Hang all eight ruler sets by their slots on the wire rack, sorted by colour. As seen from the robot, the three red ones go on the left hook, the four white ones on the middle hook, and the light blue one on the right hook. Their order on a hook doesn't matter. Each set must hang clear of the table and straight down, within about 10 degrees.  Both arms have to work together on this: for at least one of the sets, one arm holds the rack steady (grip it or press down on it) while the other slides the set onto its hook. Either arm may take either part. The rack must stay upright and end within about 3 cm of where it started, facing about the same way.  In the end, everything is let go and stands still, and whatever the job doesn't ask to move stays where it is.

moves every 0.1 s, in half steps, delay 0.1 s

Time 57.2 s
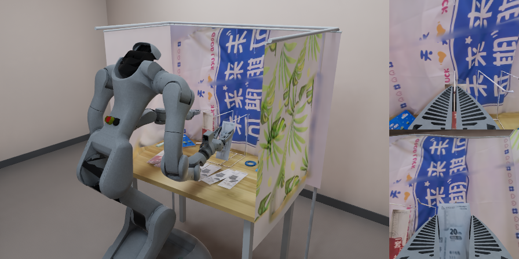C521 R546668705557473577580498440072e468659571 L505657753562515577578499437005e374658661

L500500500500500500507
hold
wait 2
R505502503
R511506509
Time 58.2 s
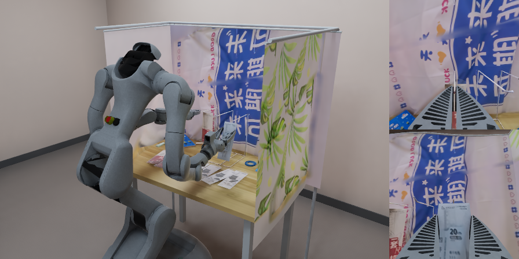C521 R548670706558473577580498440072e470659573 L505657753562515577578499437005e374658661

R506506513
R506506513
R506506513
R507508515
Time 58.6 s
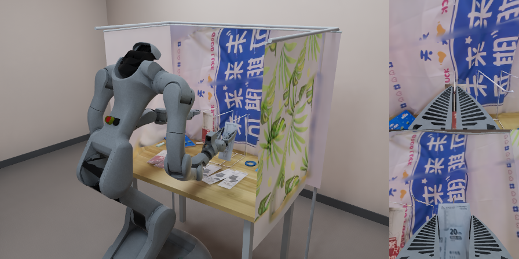C521 R550671708558473577580498440072e472660576 L505657753562515577578499437005e374658661

R507508515
R507508515
R509504516
R512502521
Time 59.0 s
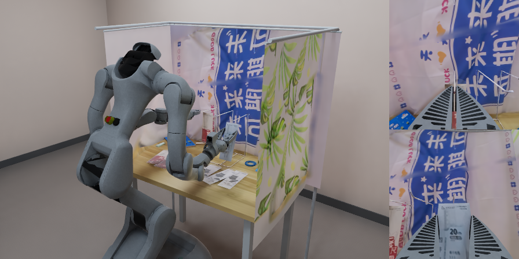C521 R551672711558473577580498440072e473661579 L505657753562515577578499437005e374658661

R516500528
R520500533
R517500530
R516502526
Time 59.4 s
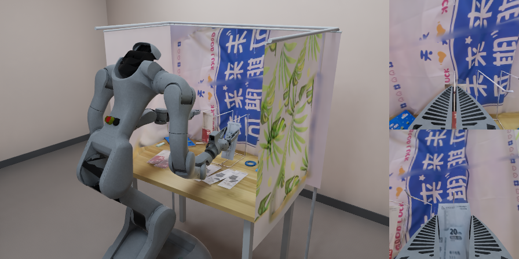C521 R555672716558473577580499440072e476661584 L505657753562515577578499437005e374658661

R509502516
R502500506
hold
hold
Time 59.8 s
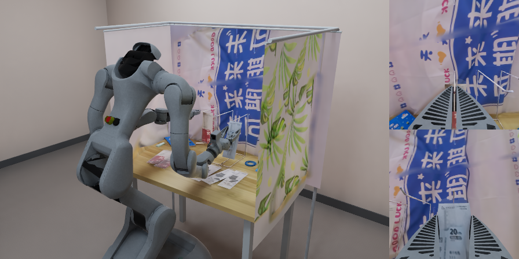C521 R556673718558473577580499440072e477661587 L505657753562515577578499437005e374658661

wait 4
R498502501500500500516 L500500500500500500540
R499504498500500500516 L500498500500500500540
R490506488494500505521 L487502482498500501540
R484510477486500509513 L475506464498500501539
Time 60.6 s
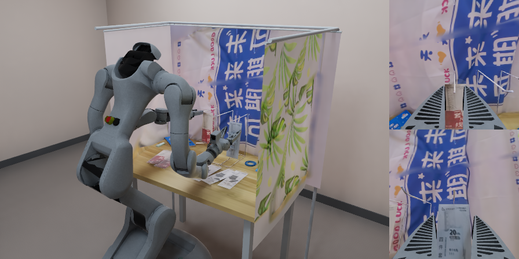C521 R556673718558474577580499440087e476661585 L504657753562515577578499438045e374658660

R473530452474500516507 L474534438492500506528
R470542434467502523500 L480560423486500509512
R478550414464500525500 L498584429480498514500
R490552401465500524500 L511598441477498516500
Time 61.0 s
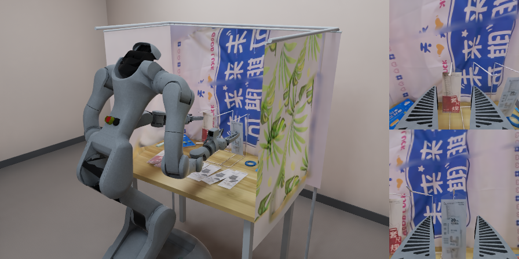C521 R552676710560493580580499440096e469658567 L501665741561523576578498438078e370656654

R505552397467498520500 L521600451476498515500
R513552398471498519500 L527600451476498515500
R520550400474498516500 L528598450476500515500
R520550400474498516500 L528598450476500515500
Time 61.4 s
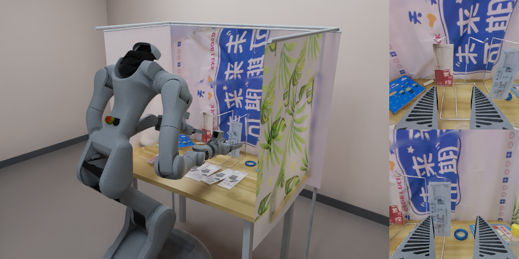C521 R555685691559518579580498441096e465650549 L505685730557541571579496439078e378658649

R518544409478498514500 L528598450476500515500
R512538424479498512500e497470459 L529596447473500515500
R509530443484498509500e495478473 L524592451473502515500
R505522456488500507500 L519588458473502515500
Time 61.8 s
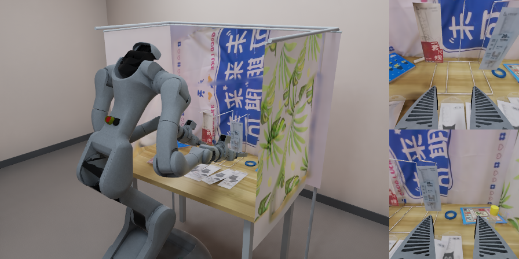C521 R559692675556534576581498442096e466644539 L510705720552559562580494440078e388660645

R502514475494500505500 L510576471478502514500
R501508489 L505562478482502513500
R500504494 L501548486486500512500
R503504495 L501538489489500509500
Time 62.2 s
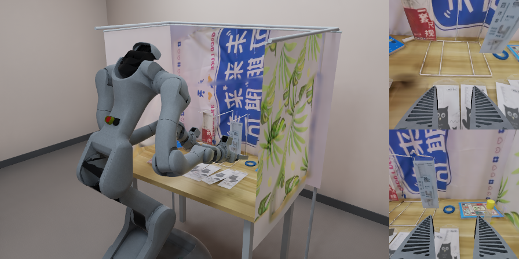C521 R559694671554538575582498442096e466642537 L511720715546572552580493440078e396660645

R503504495 L500524494491502505500e511504519
R503504495 L499518496495502504500e502504522
R502504496 L497508503
hold
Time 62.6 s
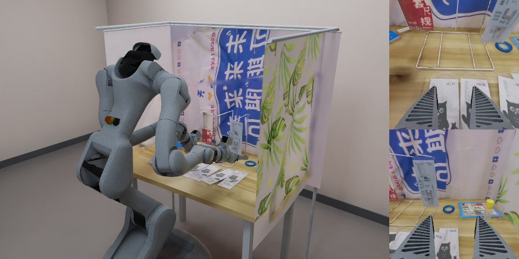C521 R560694671554538575581498442096e466642537 L511725713543576549580492440078e399661647

hold
hold
hold
hold
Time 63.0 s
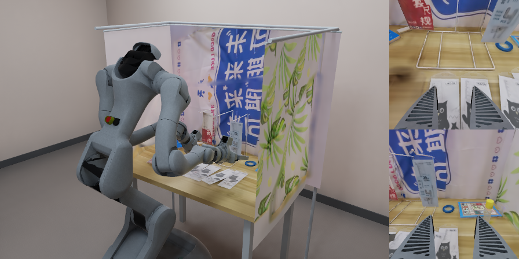C521 R560694671554538575581498442096e466642537 L511725713543576549580493440078e399661647

hold
hold
hold
hold
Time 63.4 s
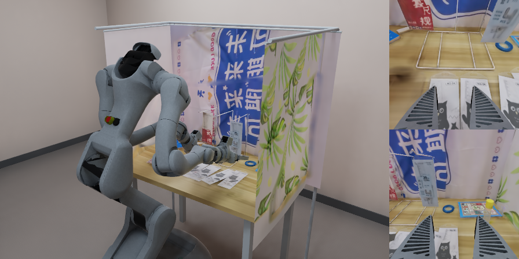C521 R560694671554538575581498442096e466642537 L511725713543576549580493440079e399661647

hold
hold
hold
hold
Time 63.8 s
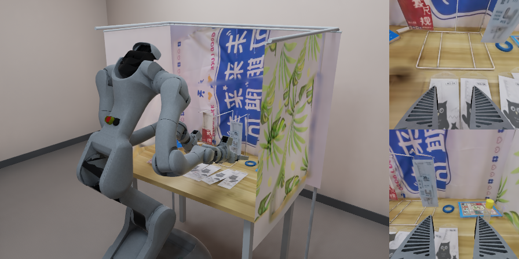C521 R560694671554538575581498442096e466642537 L511725713543576549580493440079e399661647

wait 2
L502504499498500501500
L503510497
L503510497496500501500
L501510502
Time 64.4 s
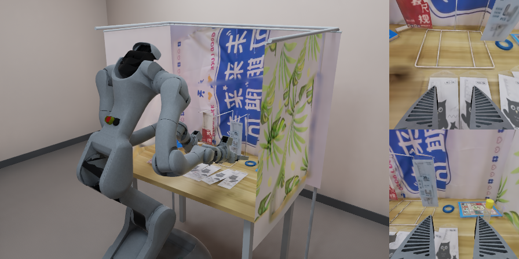C521 R560694671554538575581498442096e466642537 L512726713543577548580493440079e400661647

L501510502
L500508500
L500504503
Le495502512
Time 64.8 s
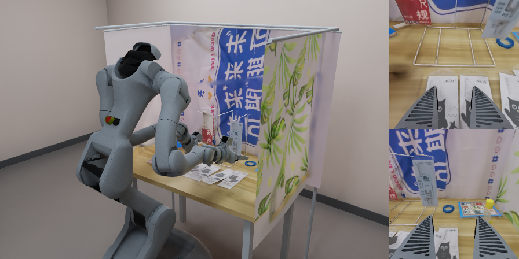C521 R560694671554538575581498442096e466642537 L512728713543578547580493440079e400661648

L501502504e496502514
L501500507
L501500502
L501502502
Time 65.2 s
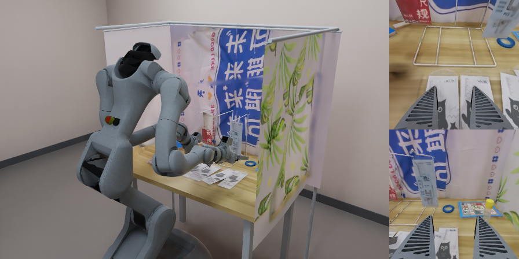C521 R560694671554538575581498442096e466642537 L512728713543578547580492440079e400661649

hold
L500504500
hold
L500504500
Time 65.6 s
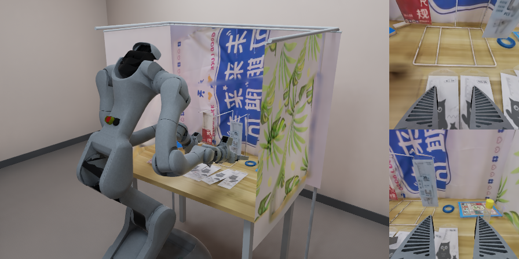C521 R560694671554538575581498442096e466642537 L512729713543577547580492440079e400661650

L500500500
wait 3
L500506500
L500512500
L490510503
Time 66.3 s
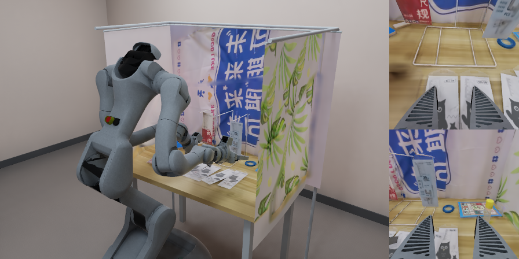C521 R560694671554538575581498442096e466642537 L512729713543577547580492440079e399661650

L477508504
L468508506
L466510503
L474500501
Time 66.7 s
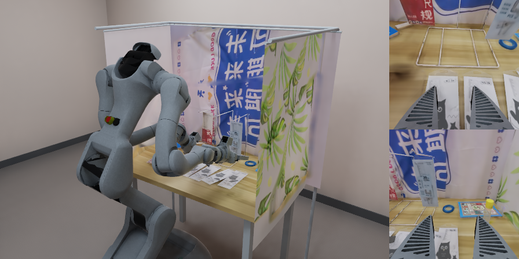C521 R560694671554538575581498442096e466642537 L510728715544576547580491440079e397661650

L483492499501502504500
L484488509505500506500
L480486520508500506500
L477492525505500506500
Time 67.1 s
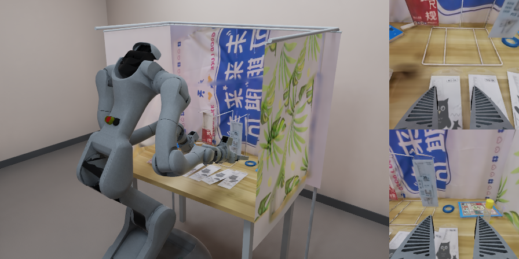C521 R560694671554538575581498442096e466642537 L506727716541577548580495440079e395661650

L478498526504500505500
L487500519
L495498507
hold
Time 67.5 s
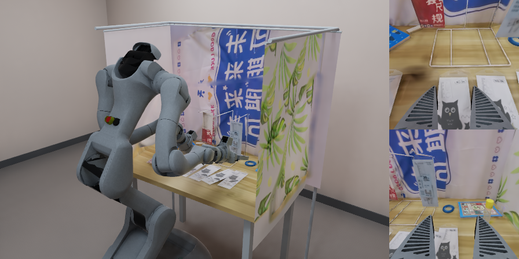C521 R560694671554538575581498442096e466642537 L503727719539577550580498440079e394661651

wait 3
L498504501
L497510503498498501500
L497510503
L500510500
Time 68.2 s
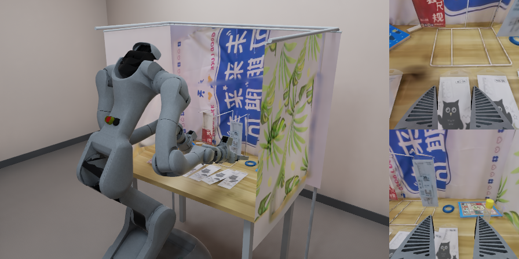C521 R560694671554538575581498442096e466642537 L502728719539577550580499440079e394661651

L501512502
L501508502
L500504503
hold
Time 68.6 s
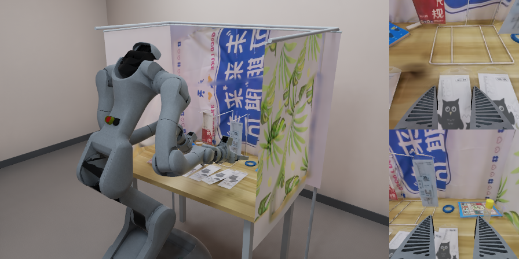C521 R560694671554538575581498442096e466642537 L502729719539578550580498440079e394661651

L501502502
hold
L501504502
hold
L501504502
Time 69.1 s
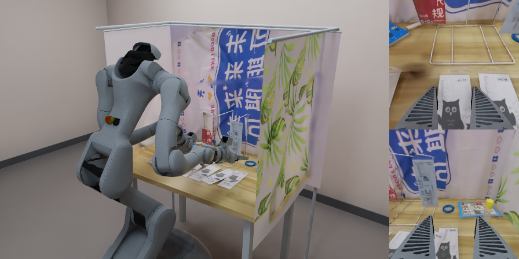C521 R560694671554538575581498442096e466642537 L502730719539578550580498440079e394661651

hold
L500500500
hold
L500498500
L499498498
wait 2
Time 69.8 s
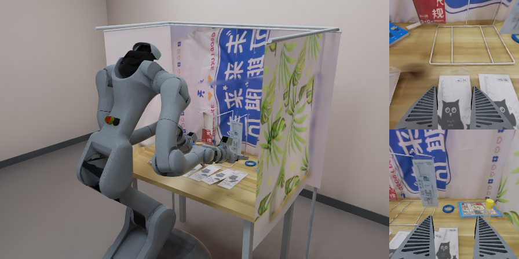C521 R560694671554538575581498442096e466642537 L502730720539577550580498440079e394661651

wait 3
L497502497
L497502497500500500495
L499502498500500500495
L500500500500500500494
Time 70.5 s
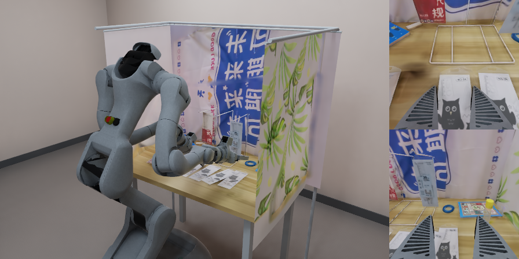C521 R560694671554538575581498442096e466642537 L502730719539577550580498440076e394661651

L499500498500500500494
L499500498500500500494
L499500498500500500494
L499500498500500500494
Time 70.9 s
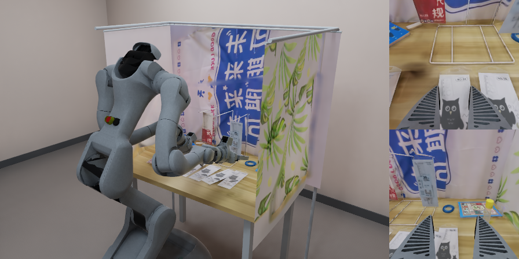C521 R560694671554538575581498442096e466642537 L502730719539577550580498440068e394661651

L499500498500500500495
L500490500500500500495
L500482500500500500507
L512480514
